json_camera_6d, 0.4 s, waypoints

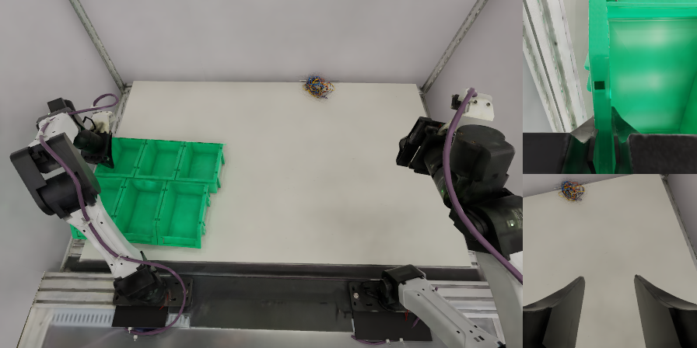R 320 -62 617, 13 -64 76, 98 19 -1, 56. L -477 -35 955, 9 18 98, 99 4 -10, 7. Camera 851, -1 -49 -87
{"right": {"position": [0.320, -0.062, 0.617], "rotation": [0.136, -0.749, -0.649, 0.982, 0.186, -0.009], "gripper": 0.056}, "left": {"position": [-0.477, -0.035, 0.955], "rotation": [0.061, -0.983, 0.172, 0.994, 0.044, -0.100], "gripper": 0.007}}

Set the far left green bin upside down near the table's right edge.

{"right": {"position": [0.263, -0.066, 0.623], "rotation": [0.309, -0.836, -0.454, 0.935, 0.179, 0.307], "gripper": 0.056}, "left": {"position": [-0.477, -0.076, 0.878], "rotation": [0.055, -0.982, 0.182, 0.995, 0.037, -0.098], "gripper": 0.000}}
